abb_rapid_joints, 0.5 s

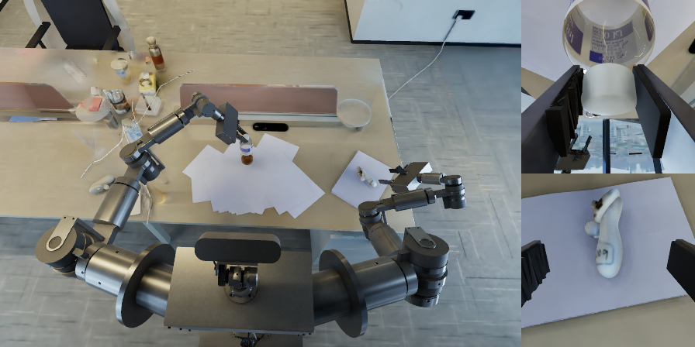R joints 140 -75 -16 -99 -11 130 -107, 523 -602 145, 45 47 -76, 72 -69 0, 75. L joints 6 80 -12 -46 -95 72 -141, 643 59 241, 2 -57 -82, 100 1 1, 28. Camera -166 -46 1362, 49 2 -87, 4 -100 0
T_ROB_R: MoveAbsJ [139.5,-74.8,-15.5,-99.3,-11.1,129.9,-107.2], vmax, fine, tool0;
T_ROB_R: g_MoveTo 74.9;
T_ROB_L: MoveAbsJ [5.5,80.2,-12.1,-46.1,-94.8,72.2,-140.9], vmax, fine, tool0;
T_ROB_L: g_MoveTo 28.4;

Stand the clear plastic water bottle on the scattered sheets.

T_ROB_R: g_MoveTo 75.2;
T_ROB_L: MoveAbsJ [6.2,81.9,-12.7,-43.8,-94.0,71.8,-141.2], vmax, fine, tool0;
T_ROB_L: g_MoveTo 0.0;
